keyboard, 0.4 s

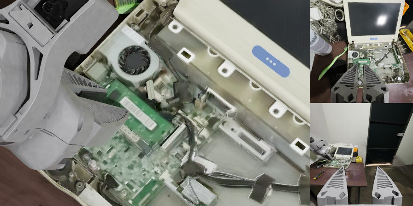R 43 591 -141, 57 34 75, 80 -3 -60, 119. L -47 744 299, 34 90 29, 69 -2 -72, 19. Camera 804, 0 93 38, 100 1 0

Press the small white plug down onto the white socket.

L> d13 f3 w11 x11
